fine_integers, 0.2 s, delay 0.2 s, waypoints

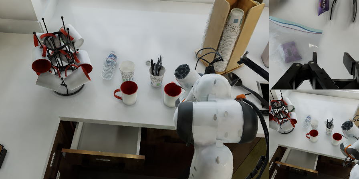R 242 -532 98, -25 -46 -85, -71 68 -17, 52. Camera 19 321 1245, 37 -47 -80, -78 -62 0
24243,-53217,9753,9961,-24856,4907,5250

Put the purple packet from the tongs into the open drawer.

21350,-57193,8867,9992,-24760,4683,5256
